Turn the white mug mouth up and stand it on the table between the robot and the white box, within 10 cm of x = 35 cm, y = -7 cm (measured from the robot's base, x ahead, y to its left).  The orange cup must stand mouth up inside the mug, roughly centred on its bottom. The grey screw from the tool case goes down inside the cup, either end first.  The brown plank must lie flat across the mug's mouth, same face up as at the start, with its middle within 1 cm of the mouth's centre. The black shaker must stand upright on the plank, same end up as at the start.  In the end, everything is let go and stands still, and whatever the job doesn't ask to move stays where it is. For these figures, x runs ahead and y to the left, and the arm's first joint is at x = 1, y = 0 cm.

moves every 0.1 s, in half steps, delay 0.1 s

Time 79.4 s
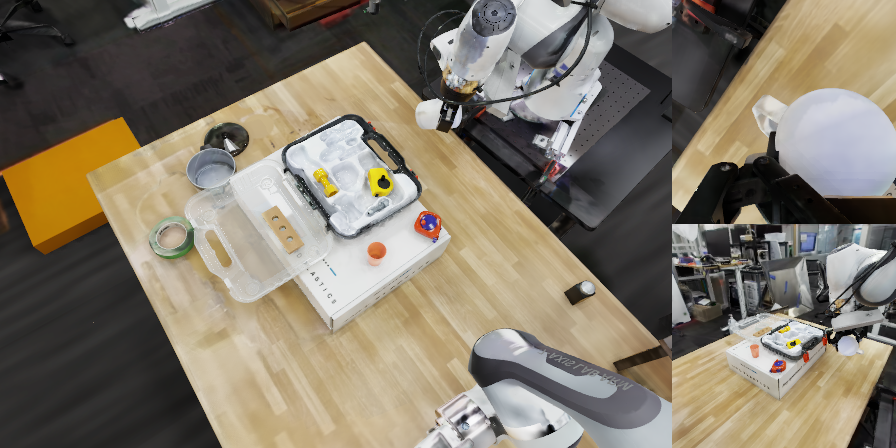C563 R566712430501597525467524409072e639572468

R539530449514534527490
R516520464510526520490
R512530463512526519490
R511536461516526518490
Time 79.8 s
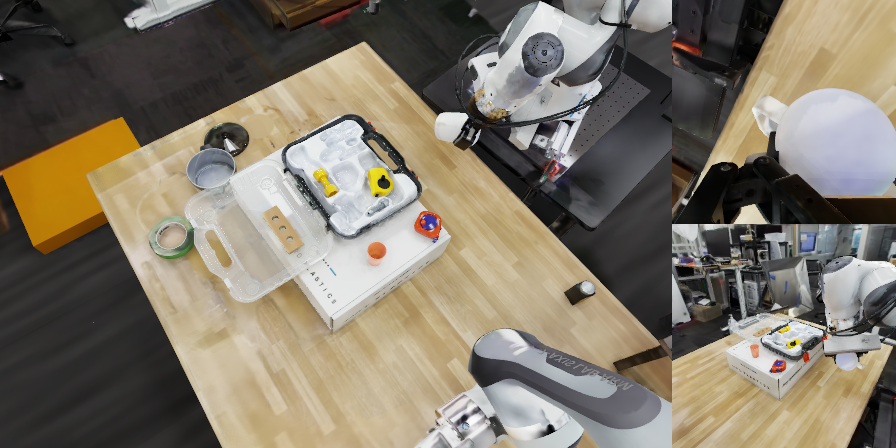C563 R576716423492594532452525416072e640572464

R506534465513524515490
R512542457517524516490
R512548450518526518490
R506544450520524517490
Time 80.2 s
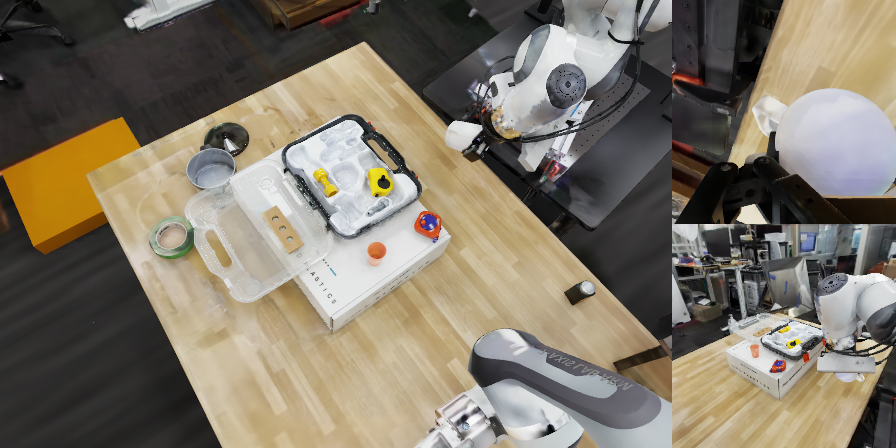C563 R583722419487592538442524422072e637573457

R510552449524524518490
R511556447527526519490
R512560444527526519490
R514568443527526519490
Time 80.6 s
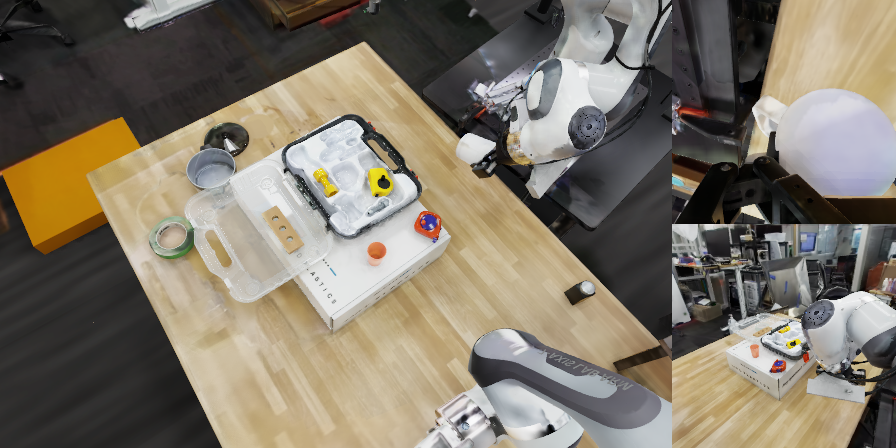C563 R589729414484588545434524429072e633575446

R511570445526524517490
R506568450525522515490
R499562456522520512490
R495556462520518511490
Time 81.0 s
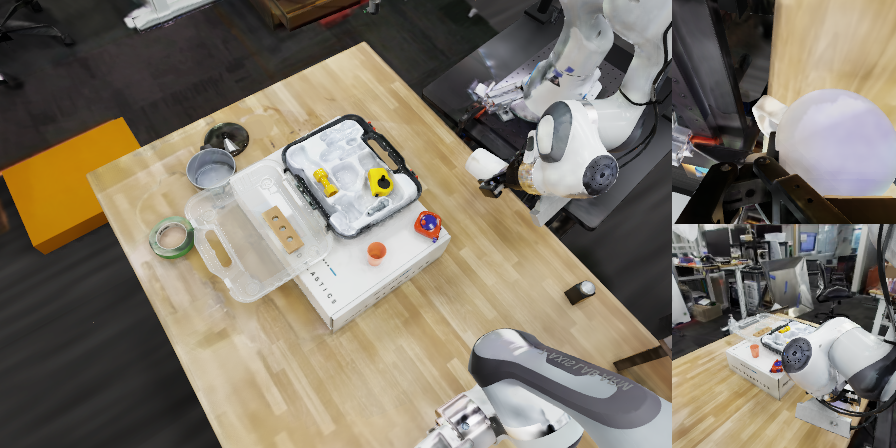C563 R596739407481581555425524439072e627582429

R491546469517516507490
R489538472514514506490
R487526479512512505490
R484520482509512503490
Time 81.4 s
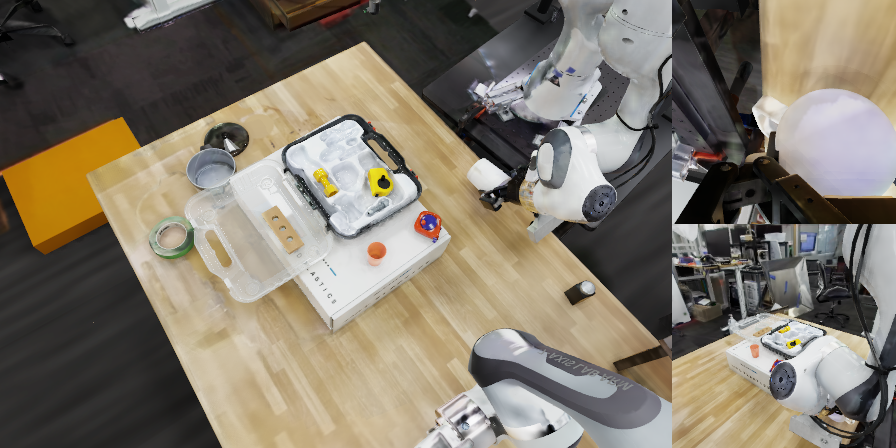C563 R598745405480577560421524443072e625589420

R483518484509510502490
R483518486509510502490
R482518489509508502490
R482520489509508502490e500530465
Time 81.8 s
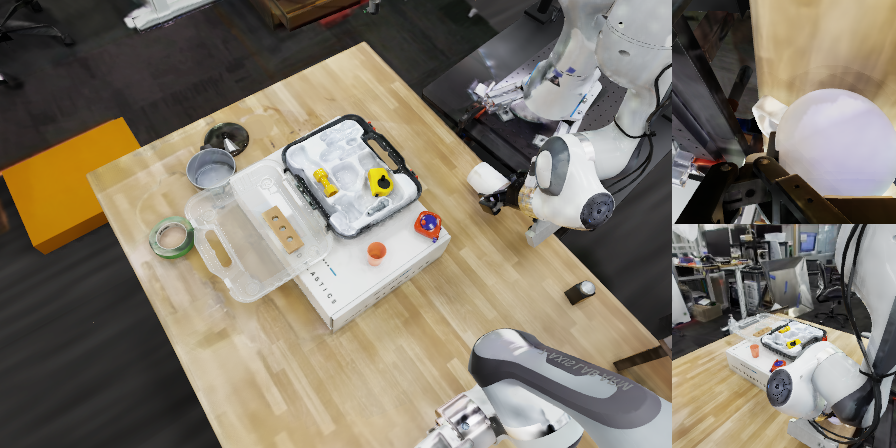C563 R598747404480577561421524444072e624591418

R482522489506508500490e502530464
R479518487506508500490
R481514487504508501490
R479512485504508499490
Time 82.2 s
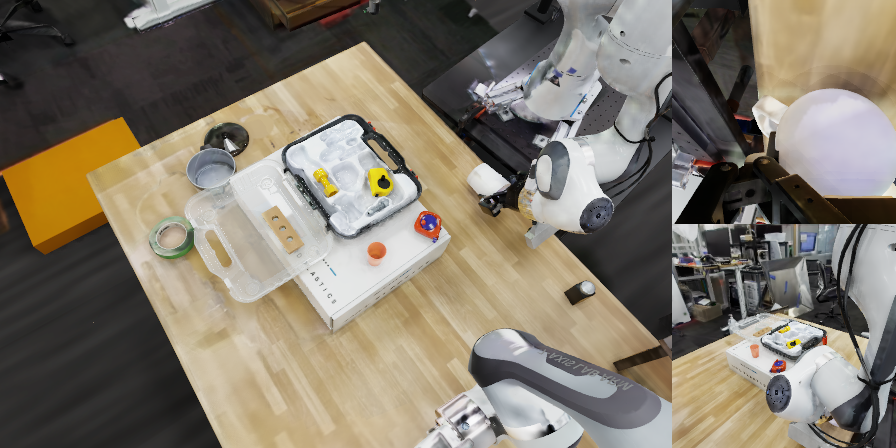C563 R599749404479576562421524444072e625593415

R479510485504510499490
R479510485504510499490
R479510487504508499490
R482508489504506499490
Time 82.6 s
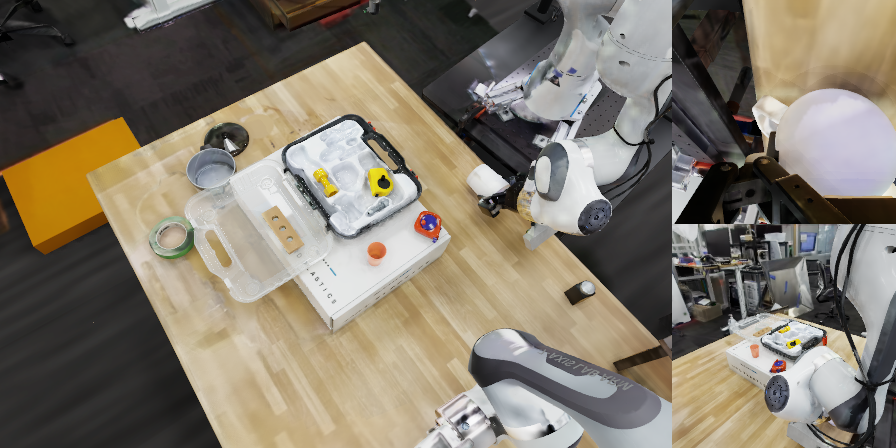C563 R598750404480576562419524446072e625593414

R487504491
R492500494
R497496497
R500494500
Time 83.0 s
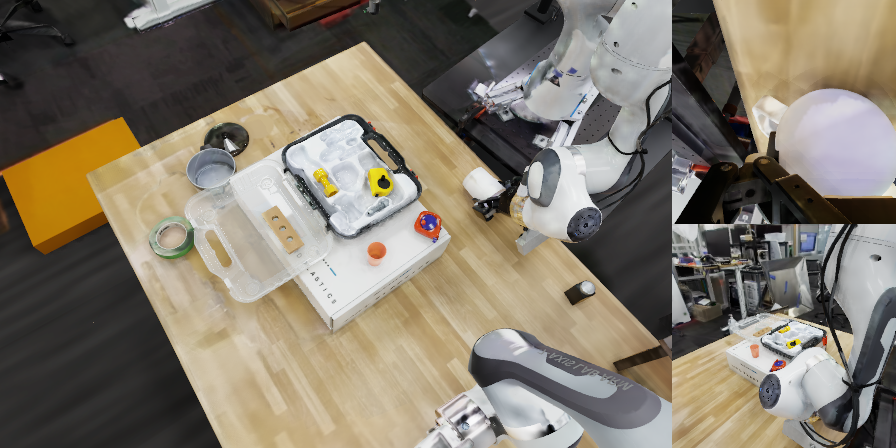C563 R596751402482575564418525448072e624595412

R501494502
R501496504
R501496504
R501496502
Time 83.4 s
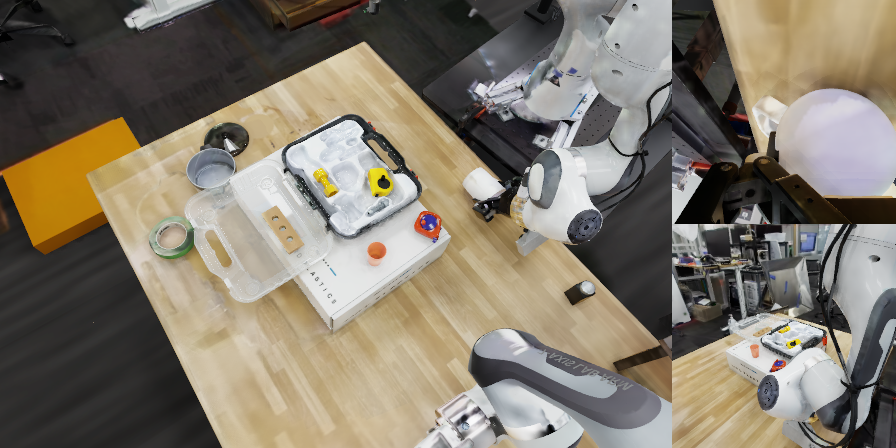C563 R596751402482574564419525448072e624596412

R501496502
R501496502
R501496502
R501496502
R501496502
R501496502
R501496502
R501496502
R501498504
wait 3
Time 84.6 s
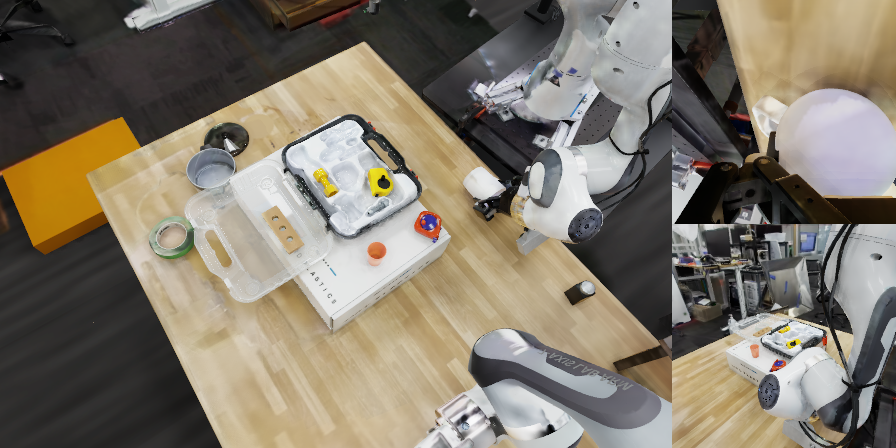C563 R596751402482574564419525448072e624595412

hold
hold
R499502498500500500517
R499502498500500500517
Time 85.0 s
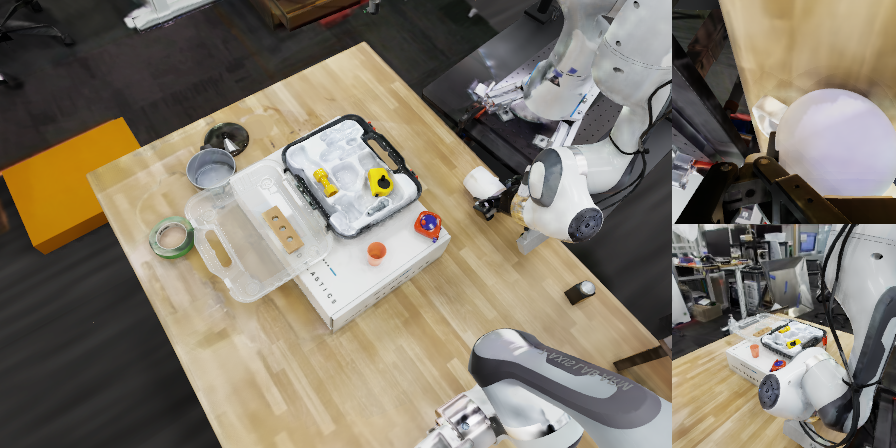C563 R596750403482574564419525448072e624595412

R499502498500500500517
R499502498500500500509
hold
hold
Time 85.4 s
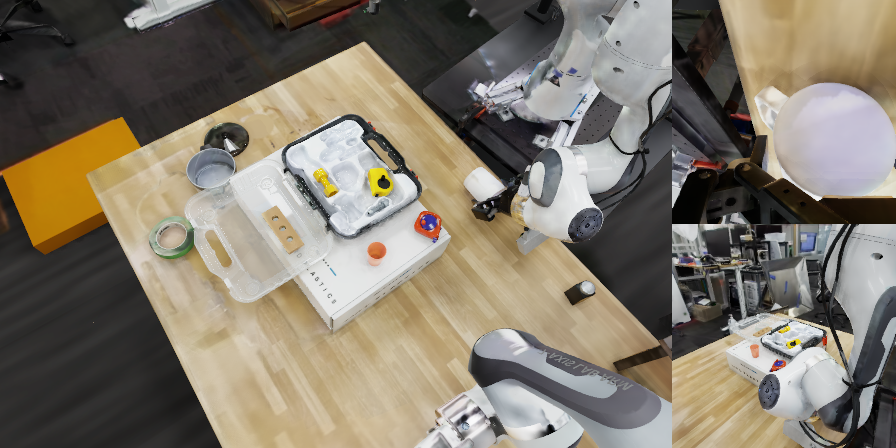C563 R596750403482574564419525448089e624595413

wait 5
R498492501494502495500
R497484503491506490500
R495472506482510480500
R497462509474514475500
R498456515466516469500
R499454519463518467500
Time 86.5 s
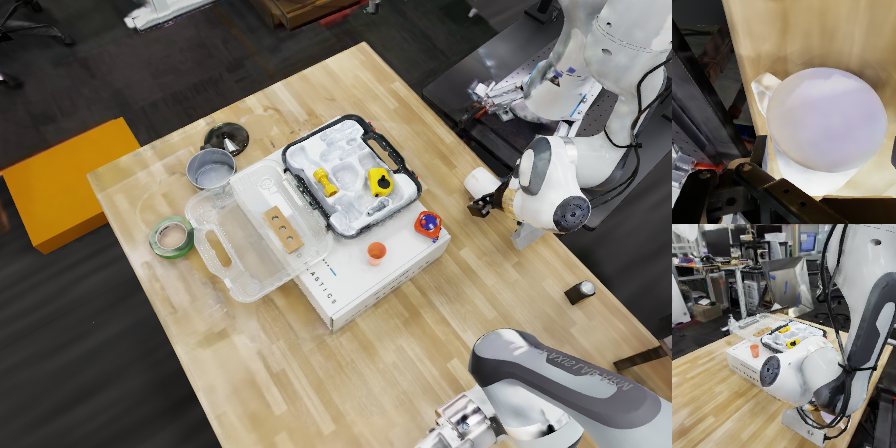C563 R594748403492580560418529450089e622591418

R502460520461520466500
R504468520459520466500
R505480517457518467500
R505488517457518469500
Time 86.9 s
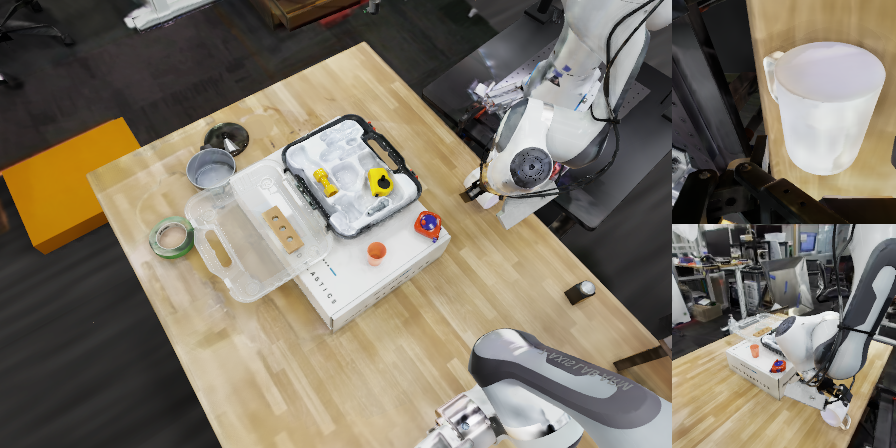C563 R592742405513589544419535453089e619584431

R503492516456518471500
R500496515456518471500
R498498513456518473500
R495498512455516474500
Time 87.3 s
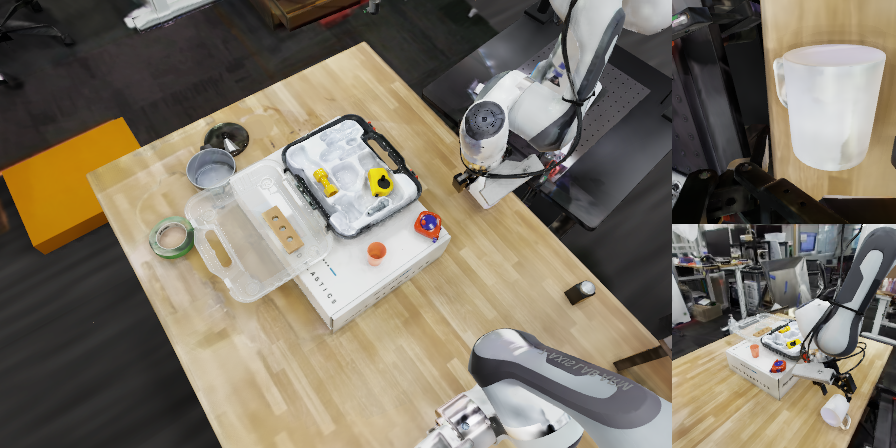C563 R592742408530592525420538453089e617582438

R495500512455516476500
R493500512456516478500
R493502512456516478500
R495504512455516476500
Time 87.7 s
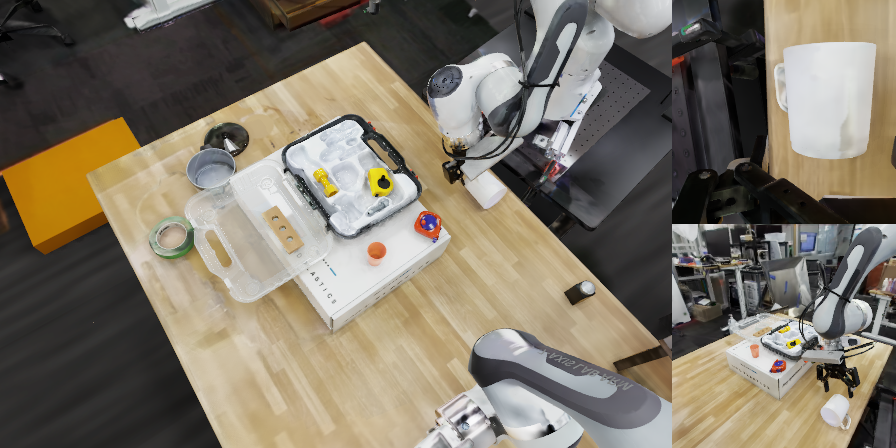C563 R589741410545589496422538451089e612581445

R498506509455516476500
R496510507455516474500
R492512502453516475500
R489514499451516475500
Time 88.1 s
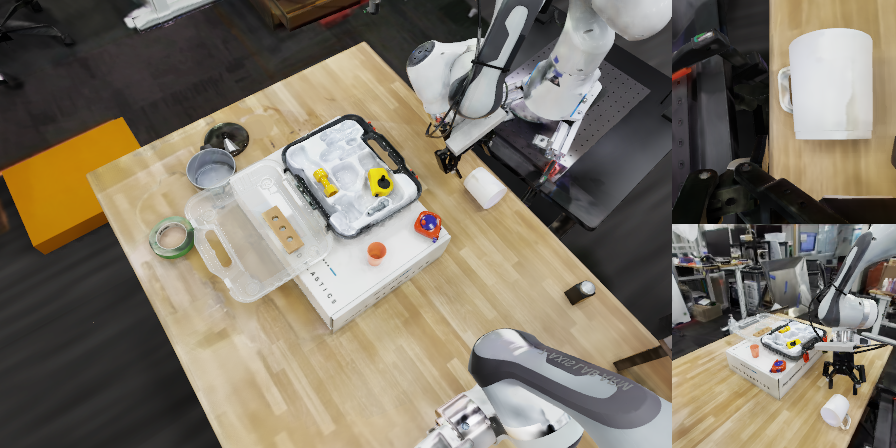C563 R589741414553580473422535449089e606583451

R487516498453516476500
R485518498456516478500
R486518496464514484500
R486518496466512485500e432552523
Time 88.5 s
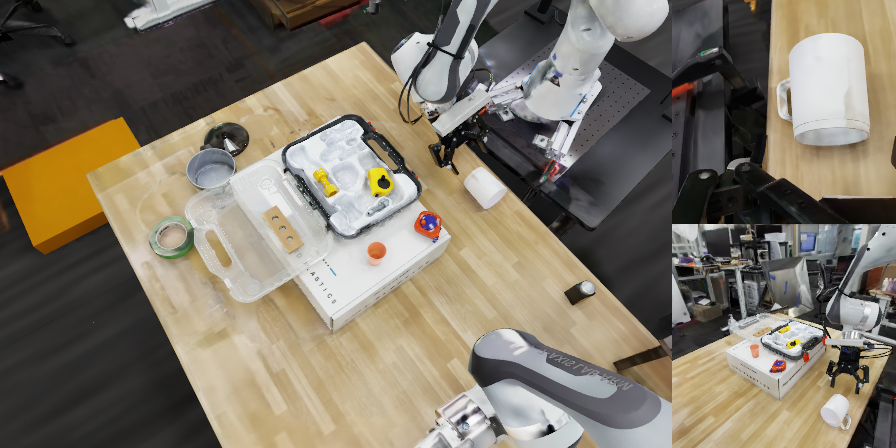C563 R587741416558566452421530447089e597588457

R487516498466512483500e432556525
R487514500468510485500
R486516502473510487500
R489516499483508491500
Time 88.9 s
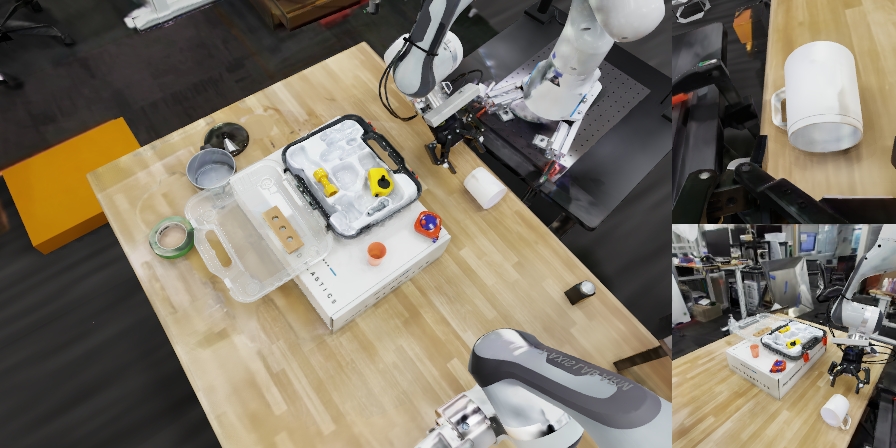C563 R586742416559554439420525445089e590593461

R493512498489506493500
R496510495496504493500
R496506495498504494500
R496506495498504494500
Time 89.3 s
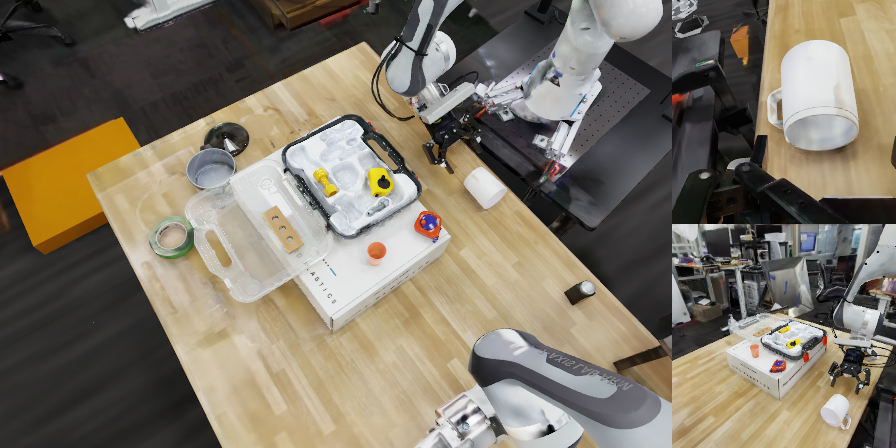C563 R585743417558549435420523445089e587596463

R499506496498504494500
R499506498
R500506500
R500504500
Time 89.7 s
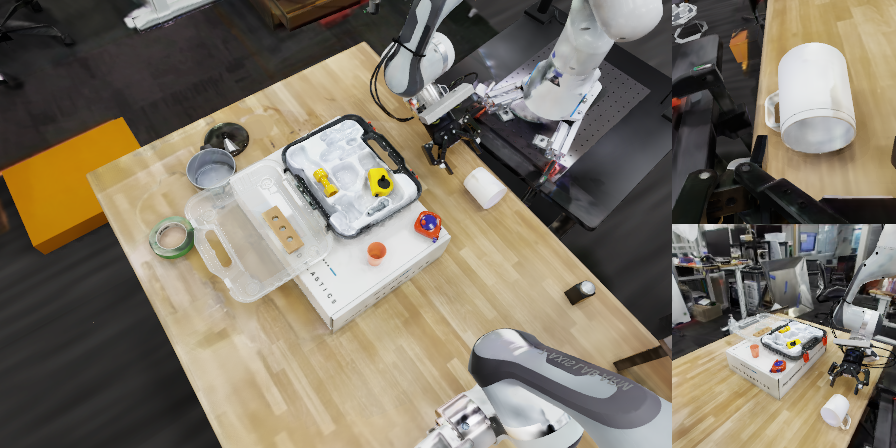C563 R585743416558548434419524446089e586597463

hold
hold
hold
hold
